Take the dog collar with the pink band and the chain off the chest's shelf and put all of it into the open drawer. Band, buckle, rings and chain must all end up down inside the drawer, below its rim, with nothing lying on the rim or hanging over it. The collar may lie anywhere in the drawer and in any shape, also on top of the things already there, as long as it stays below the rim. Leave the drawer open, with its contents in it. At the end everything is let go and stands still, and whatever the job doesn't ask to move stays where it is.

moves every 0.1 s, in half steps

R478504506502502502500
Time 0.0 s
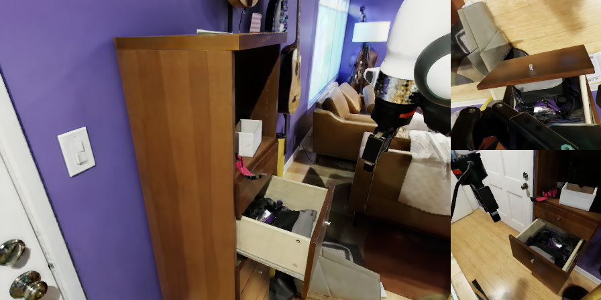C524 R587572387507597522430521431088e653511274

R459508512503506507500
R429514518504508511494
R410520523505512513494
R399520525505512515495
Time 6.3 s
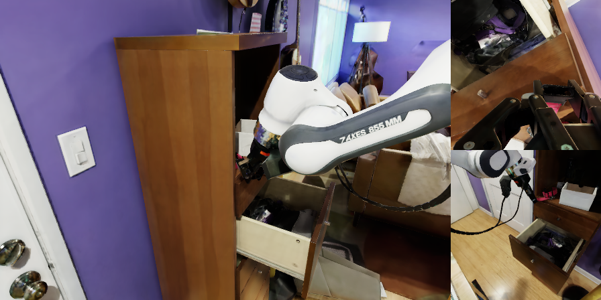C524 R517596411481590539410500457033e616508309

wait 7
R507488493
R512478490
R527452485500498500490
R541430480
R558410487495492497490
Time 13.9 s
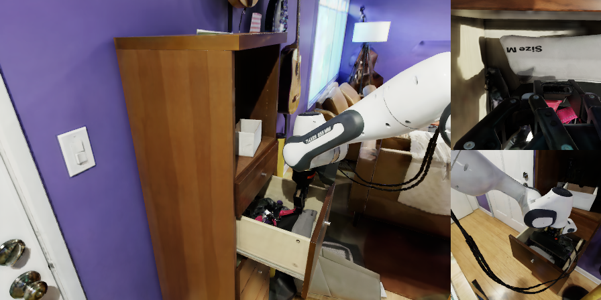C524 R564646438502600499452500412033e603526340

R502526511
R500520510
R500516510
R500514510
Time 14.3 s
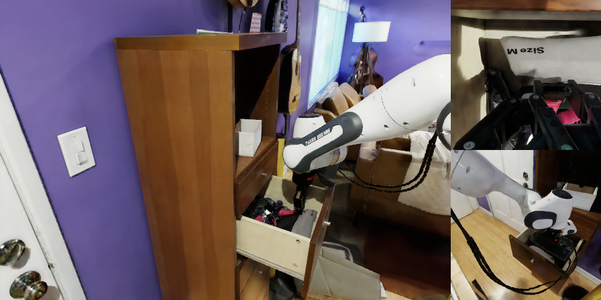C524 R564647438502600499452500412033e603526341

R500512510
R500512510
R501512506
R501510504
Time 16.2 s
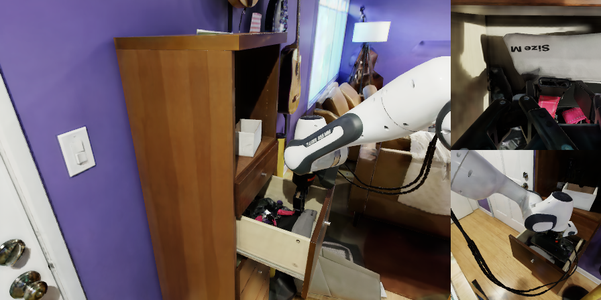C524 R564648440500600500452500412053e604526342

R499466494500500500518
R500448492498500500509
R497408485
R496374479
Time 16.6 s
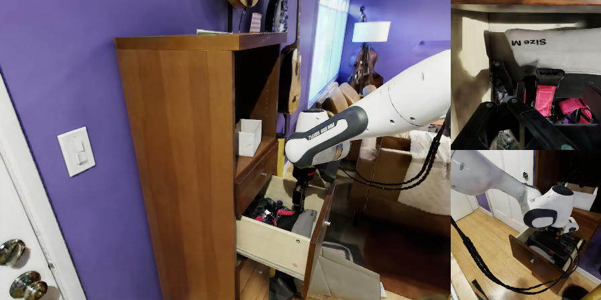C524 R563641439498600501452500412067e606524339

R496350477
R496338477
R500338480499502494500
R502342482500504492500
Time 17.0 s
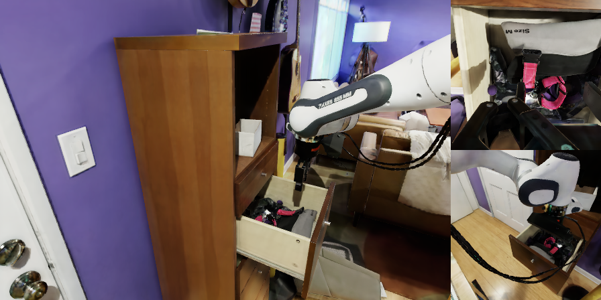C524 R561617436496600500454499411067e610517331

R504392489498506491500
R507442497498506491500
R509484504498506489500
R511506508498506489500
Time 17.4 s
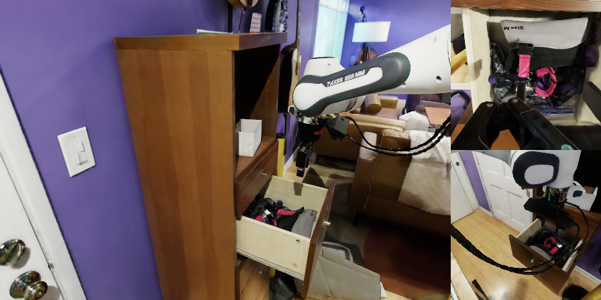C524 R560605434495600501454498411067e613514327

R511510508498506489500
R509508508498506489500
R506506509500504492500
R500502510499504494500
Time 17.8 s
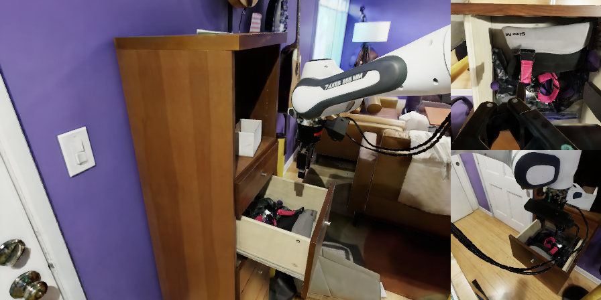C524 R562607434499600500452499412067e612515327

R498500508
R499498506
R499498504
hold
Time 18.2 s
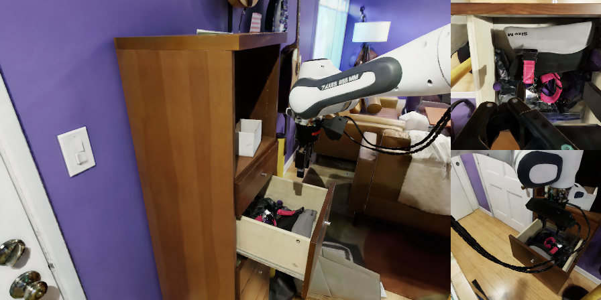C524 R561607435501600500451500413067e611516329

hold
hold
hold
hold
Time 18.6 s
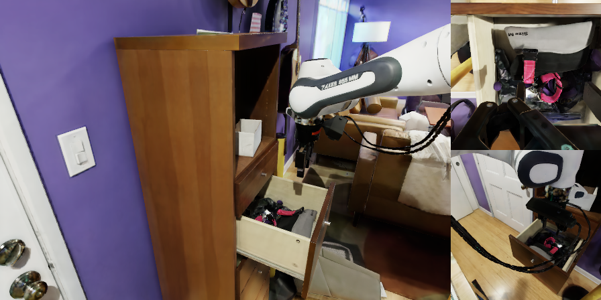C524 R561607436501600500451500413067e611516329

hold
hold
hold
hold
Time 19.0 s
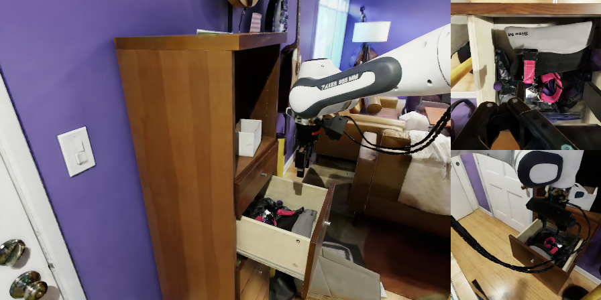C524 R561607436501600500451500413067e611516329

hold
hold
hold
hold
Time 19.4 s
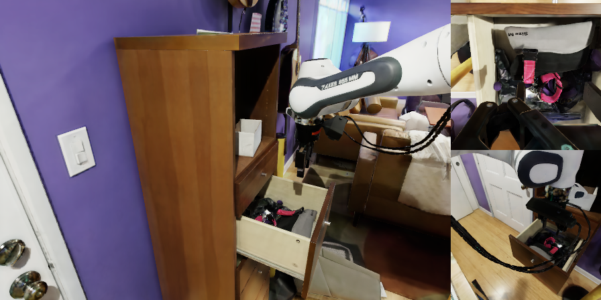C524 R561607436501600500451500413067e611516329

done
